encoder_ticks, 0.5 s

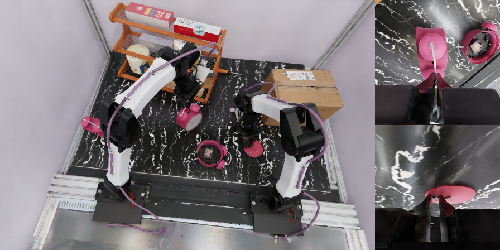R joints 21 116 72 -59 0 0, 250 -210 15, -20 -8 -98, 36 -93 1, 10. L joints -31 116 116 -75 16 13, 331 66 188, 6 -37 -93, -72 -66 21, 3. Camera -114 46 882, 45 2 -89, 7 -100 1
2288,3369,2873,1373,2052,2048,10,1698,3370,3364,1191,2234,2195,3

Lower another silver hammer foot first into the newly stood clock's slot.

2288,3369,2873,1373,2052,2048,2,1716,3394,3349,1234,2235,2059,0
